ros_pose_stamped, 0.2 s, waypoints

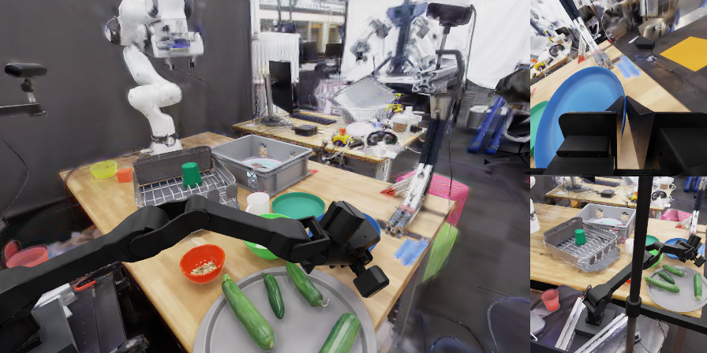R 617 -350 65, 85 -16 -50, -37 -86 -35, 2. Camera 124 -537 511, 62 65 -44, 70 -71 -6
pose: {position: {x: 0.6170, y: -0.3495, z: 0.0648}, orientation: {x: -0.827, y: 0.257, z: -0.497, w: 0.056}}
gripper: {position: 0.0018}

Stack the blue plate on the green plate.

pose: {position: {x: 0.6184, y: -0.3486, z: 0.0678}, orientation: {x: -0.826, y: 0.256, z: -0.499, w: 0.056}}
gripper: {position: 0.0000}
